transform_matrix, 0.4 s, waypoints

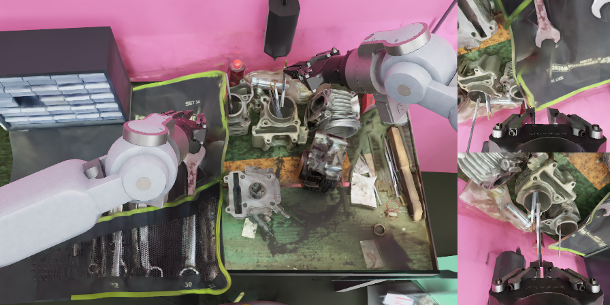R 573 -110 238, 53 45 -71, -64 77 1, 6. L 506 82 203, 65 -23 -72, 34 94 0, 20. Camera 114 51 918, 39 -3 -92, -9 -100 0
right matrix: -0.552 -0.640 0.534 0.573 -0.452 0.768 0.454 -0.110 -0.701 0.009 -0.713 0.238; gripper: 0.006
left matrix: -0.680 0.339 0.650 0.506 0.247 0.941 -0.232 0.082 -0.690 0.003 -0.724 0.203; gripper: 0.020

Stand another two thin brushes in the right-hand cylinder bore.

right matrix: -0.565 -0.642 0.518 0.576 -0.471 0.766 0.437 -0.110 -0.678 0.003 -0.735 0.173; gripper: 0.000
